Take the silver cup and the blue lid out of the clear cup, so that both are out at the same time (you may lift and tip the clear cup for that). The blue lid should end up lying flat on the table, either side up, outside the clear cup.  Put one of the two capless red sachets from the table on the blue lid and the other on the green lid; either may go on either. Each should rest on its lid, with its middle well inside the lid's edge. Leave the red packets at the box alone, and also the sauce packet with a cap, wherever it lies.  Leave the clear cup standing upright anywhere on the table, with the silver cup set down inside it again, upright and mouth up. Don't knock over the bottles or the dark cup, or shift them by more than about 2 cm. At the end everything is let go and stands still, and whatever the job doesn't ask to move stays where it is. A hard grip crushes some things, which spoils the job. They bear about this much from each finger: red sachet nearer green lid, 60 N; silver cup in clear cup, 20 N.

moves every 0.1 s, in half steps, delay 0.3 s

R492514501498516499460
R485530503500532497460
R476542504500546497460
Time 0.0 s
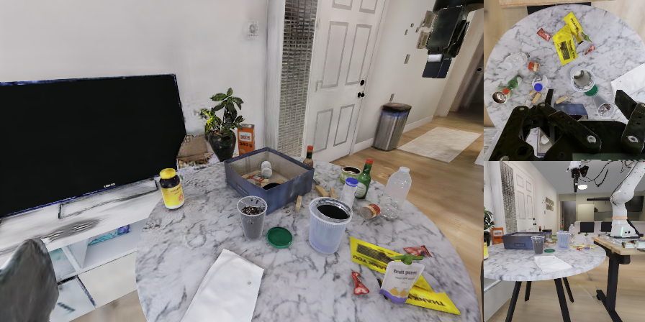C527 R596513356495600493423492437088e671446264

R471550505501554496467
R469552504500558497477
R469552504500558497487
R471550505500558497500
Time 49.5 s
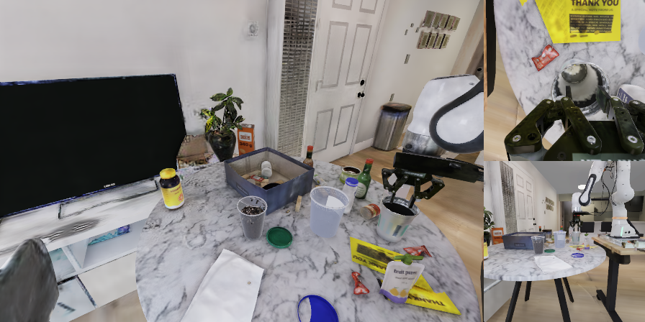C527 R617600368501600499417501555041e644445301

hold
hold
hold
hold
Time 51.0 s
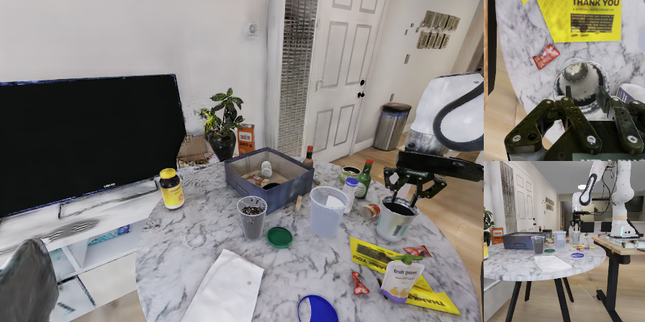C527 R617599368500600500416500554041e645445300

R496528505
R496524505
R496524505
R496526505
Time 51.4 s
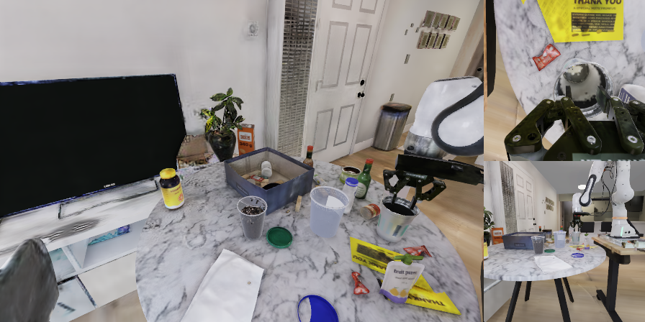C527 R617601368501600500417501555041e644446302

R495522506
R497524508
R497526508
R498522509
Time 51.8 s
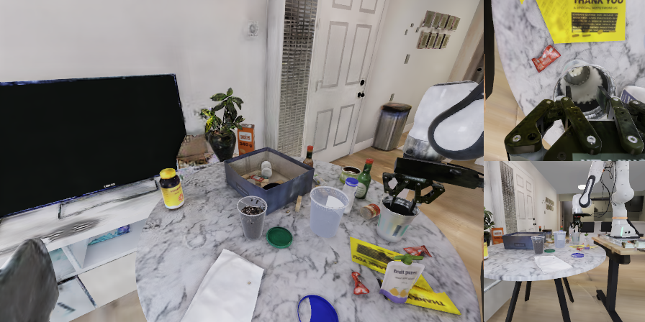C527 R617603367500600500417501555041e642447304

R498520509500500500512
R499516512500500500512
R499518512502500501509
R497522513
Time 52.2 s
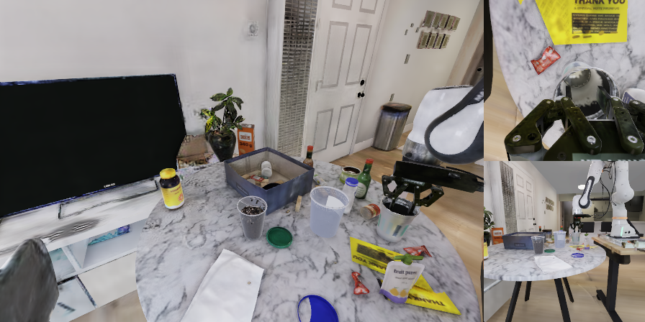C527 R617606367500600500417500555043e640447305

R499524512
R500528510
R500528510
R500526513
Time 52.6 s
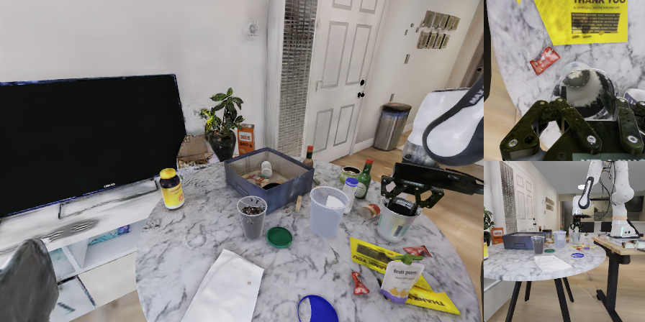C527 R617607367500600500417500556054e638448306

R500526513
R499528514
R499524514
R500526513
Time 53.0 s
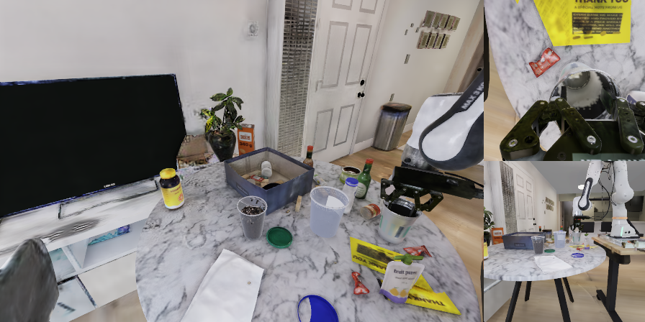C527 R617609366500600500417500556054e636449308

R500532510
R501532508
R502536507
R505542507
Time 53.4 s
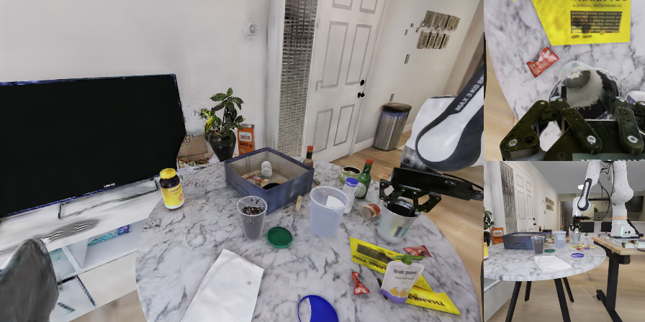C527 R617610367499600501417499556053e636450309

R500500500500500500500
R500500500
hold
hold
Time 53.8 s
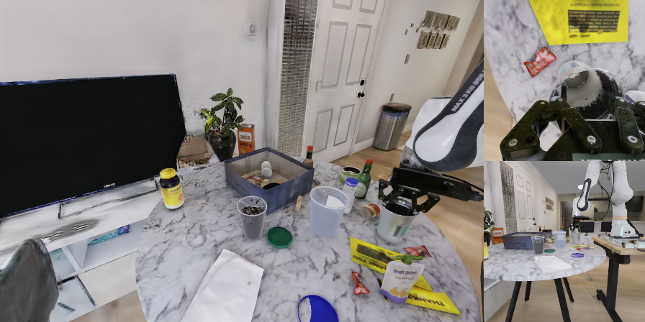C527 R616611368498600502417497556053e635450310

R501486498
R501472498
R500426497
R497382495
R495346493
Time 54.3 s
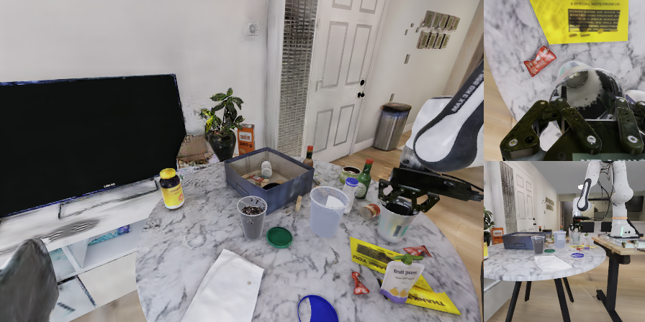C527 R616610368499600502417498555053e636449309

R492326491501504506500
R472326491501504506500
R454336494501504506500
R433376501
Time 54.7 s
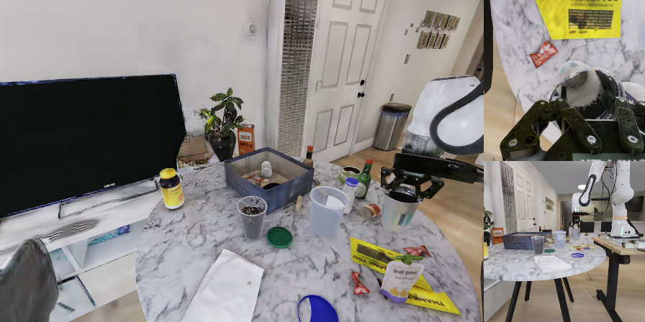C527 R616597369501600501416500554053e646445299

R417414506
R404446509
R424474506
R419490510494502498500
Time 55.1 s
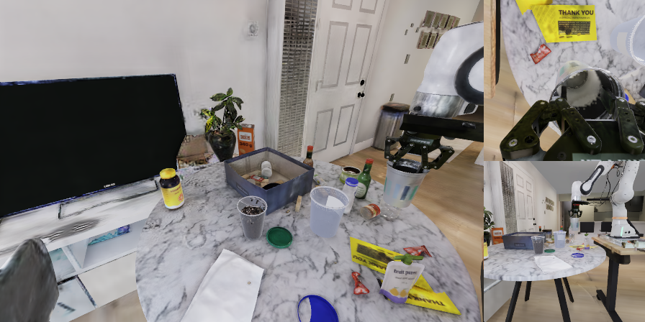C527 R610574370497600503417496556053e660443283

R410500514493502499500
R395504517493502499500
R412506515493502499500
R408508514494502498500
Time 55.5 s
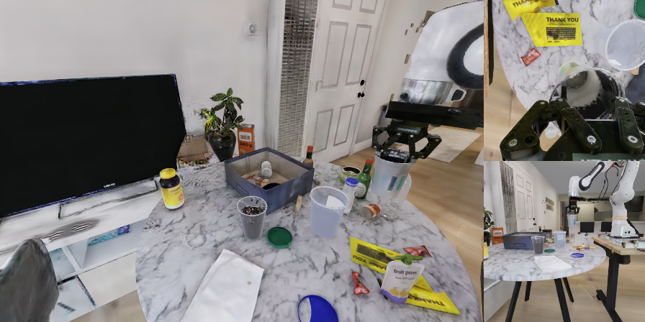C527 R600569370498600505417495555053e659443283

R404510516493502499500
R396508515493504499500
R409508512493504499500
R416508513493502499500
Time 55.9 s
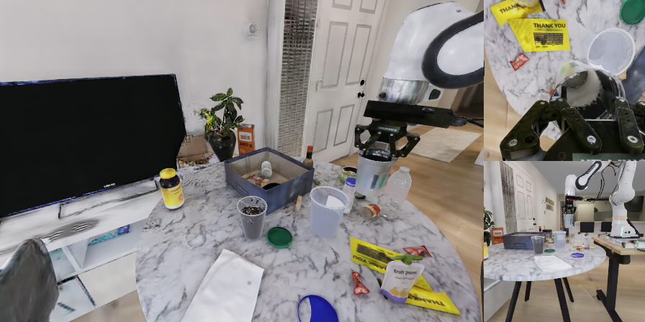C527 R589568372498600505416495554053e653443288

R426510510493502499500
R431508510493502499500
R437508506493504499500
R442508503493504499500
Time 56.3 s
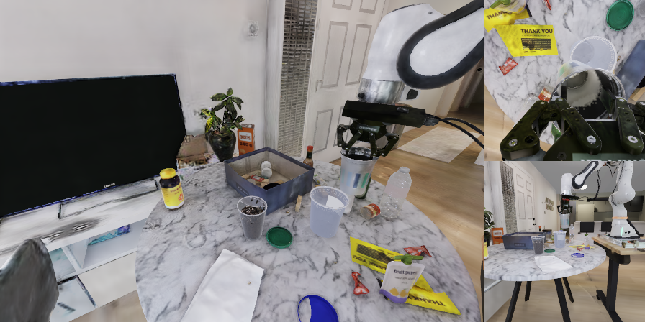C527 R578568375498600505416495554053e646444292

R449508501493504499500
R454506500493502499500
R457506499493502499500
R458506498492502501500
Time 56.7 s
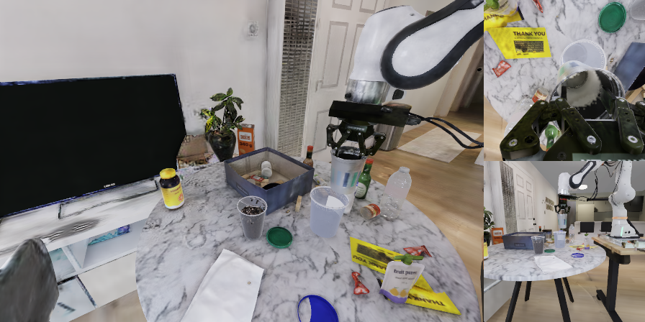C527 R572568376498600505416496555053e642444295

R457506497493502502500
R462508496493502502500
R468508495494502501500
R472508493494502501500
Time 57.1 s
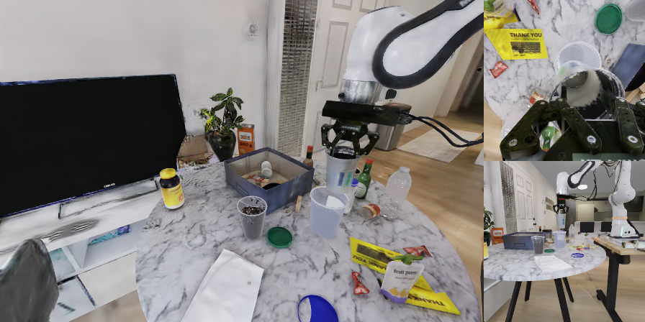C527 R569568377499600505416496555053e640445296

R475508493494504501500
R478506493494502501500
R478506493494502501500
R479506494494502501500
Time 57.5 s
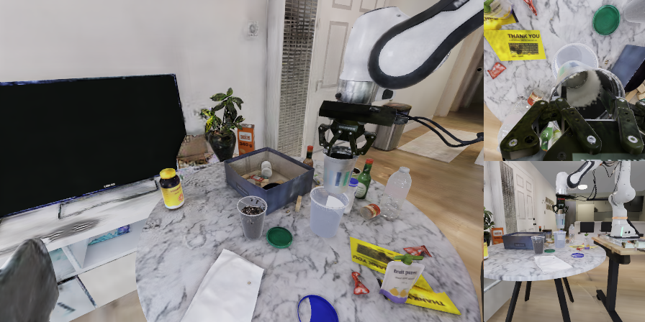C527 R568568377498600504416496555053e639445297

R485506496
R493504499
hold
hold
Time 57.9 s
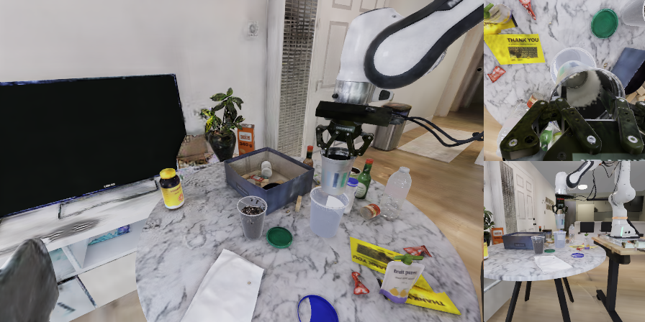C527 R565569376498600503417497555053e638446298

R503496500
R503496500
R503496500
R503498500
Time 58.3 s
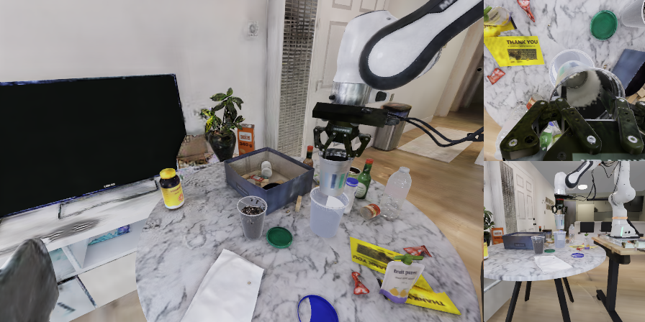C527 R564570376498600502417498556053e637446298

R504498498
R504498498
R504498498
R504498498
R504498498
R504498498
R504498498
R504498498
R504500498
R504500498
R503502500
R503500500
R502500501
hold
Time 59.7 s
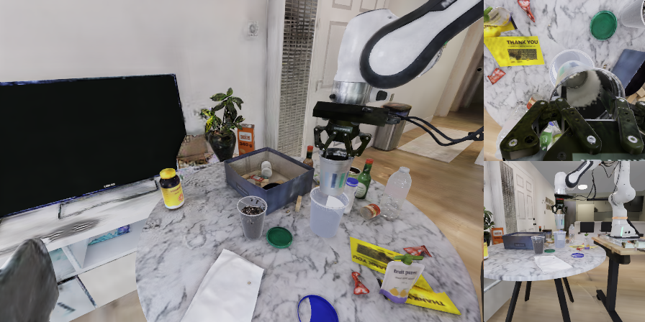C527 R565569376498600502417497556053e637446298

hold
R502530504498500499500
R501560506497500498500
R499568507
R495588513500498497500
R490600515
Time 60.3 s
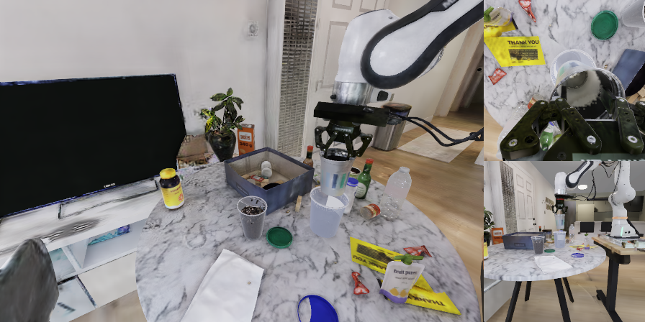C527 R566570376499600501417498556053e637446299

R488588516
R488594516
R486596515
R487584513
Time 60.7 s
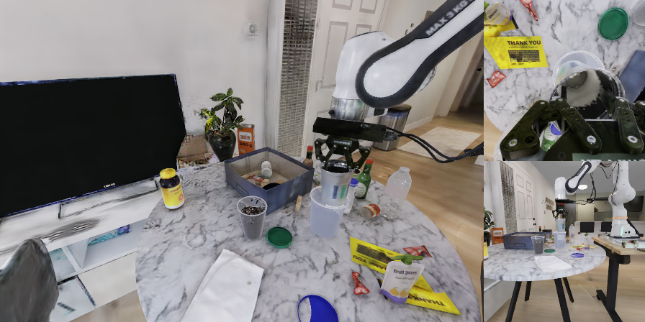C527 R567580375500600500417500556053e632448302

R487582510
R487576510
R485568509
R484562508
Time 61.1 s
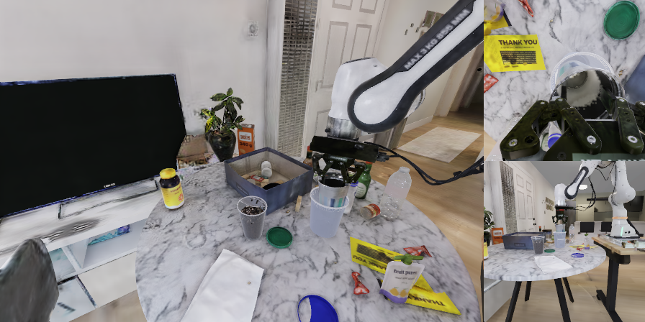C527 R567592376501600500417501556053e626452307

R484554508
R485546506
R485538506
R485534506
